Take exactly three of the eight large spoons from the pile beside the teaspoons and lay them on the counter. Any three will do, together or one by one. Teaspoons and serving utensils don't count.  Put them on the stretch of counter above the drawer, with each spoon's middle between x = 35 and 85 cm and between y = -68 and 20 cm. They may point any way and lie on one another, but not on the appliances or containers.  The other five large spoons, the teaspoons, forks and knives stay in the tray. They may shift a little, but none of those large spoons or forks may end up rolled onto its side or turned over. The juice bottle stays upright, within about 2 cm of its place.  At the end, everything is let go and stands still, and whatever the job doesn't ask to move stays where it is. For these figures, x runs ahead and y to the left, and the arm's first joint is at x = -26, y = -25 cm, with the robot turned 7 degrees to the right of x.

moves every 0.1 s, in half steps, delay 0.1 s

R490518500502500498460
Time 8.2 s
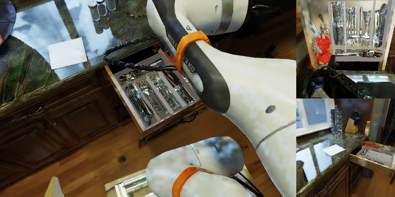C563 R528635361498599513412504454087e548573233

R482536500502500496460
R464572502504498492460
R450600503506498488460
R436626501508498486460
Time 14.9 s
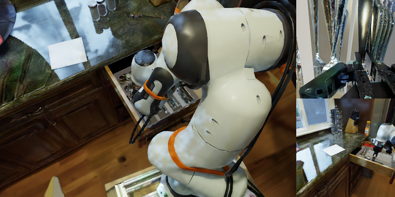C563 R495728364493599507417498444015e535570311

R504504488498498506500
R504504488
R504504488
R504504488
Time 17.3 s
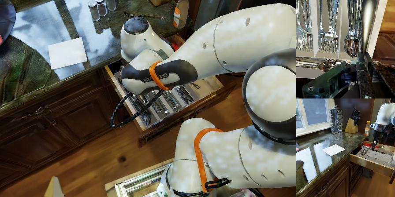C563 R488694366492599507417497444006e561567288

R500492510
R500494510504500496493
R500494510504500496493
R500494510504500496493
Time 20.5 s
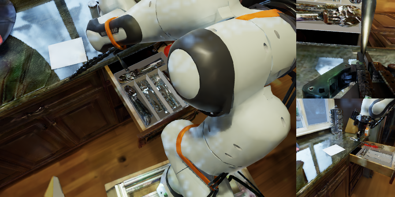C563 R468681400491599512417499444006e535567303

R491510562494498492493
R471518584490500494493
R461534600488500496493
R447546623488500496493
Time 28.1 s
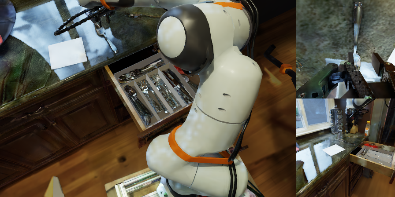C563 R457670425494600508417500444036e532580326

hold
hold
hold
hold
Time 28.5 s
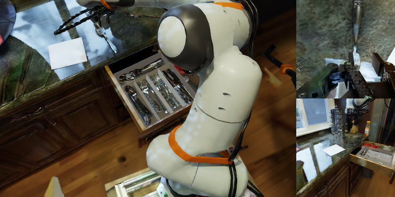C563 R457670425494599508417499444036e532580326

hold
hold
hold
hold
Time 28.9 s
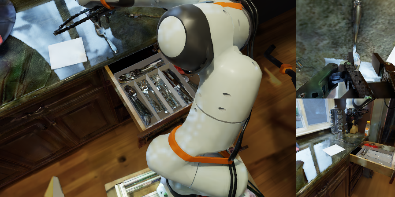C563 R456670425494599508418499443036e532580326

done
